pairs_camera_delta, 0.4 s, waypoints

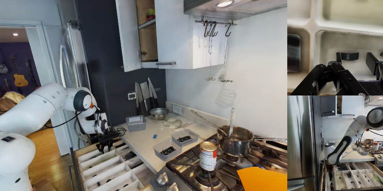R -309 470 1163, 8 98 20, -79 19 -58, 48. Camera 580, -9 -96 -25

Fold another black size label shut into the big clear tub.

position x=+5 y=+2 z=+1 rotation rx=+0.3 ry=+1.0 rz=-1.8 grip=-1
